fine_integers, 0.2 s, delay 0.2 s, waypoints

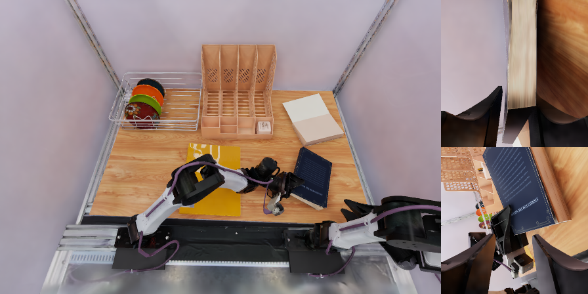R 96 -415 113, 90 22 -38, -37 -8 -93, 43. L 200 -281 56, -23 -93 -30, 8 29 -95, 24. Camera -108 14 855, 51 2 -86, 1 -100 -1
9649,-41495,11349,-16128,12852,-8460,4350,19988,-28075,5557,-3060,-24022,17671,2404

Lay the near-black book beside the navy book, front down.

9705,-41544,11365,-16101,12802,-8566,4330,19942,-29155,6158,-3220,-23888,17993,0
